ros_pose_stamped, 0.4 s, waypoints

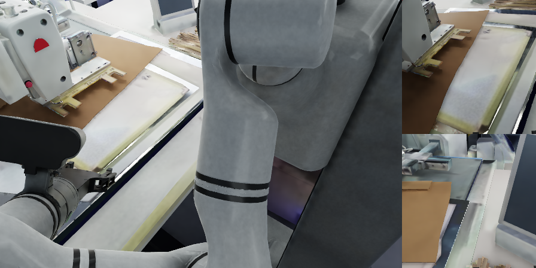R 425 -322 138, 78 22 -59, 25 -97 -3, 62. L 233 317 123, 50 -59 -63, -84 -50 -20, 62. Camera -112 478 554, 39 -58 -72, -83 -56 0
right_pose: {position: {x: 0.4248, y: -0.3218, z: 0.1377}, orientation: {x: -0.884, y: -0.107, z: -0.449, w: 0.069}}
right_gripper: {position: 0.0620}
left_pose: {position: {x: 0.2334, y: 0.3167, z: 0.1225}, orientation: {x: 0.763, y: -0.483, z: 0.409, w: 0.130}}
left_gripper: {position: 0.0620}

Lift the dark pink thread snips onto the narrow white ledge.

left_pose: {position: {x: 0.1821, y: 0.3069, z: 0.1077}, orientation: {x: 0.705, y: -0.566, z: 0.404, w: 0.141}}
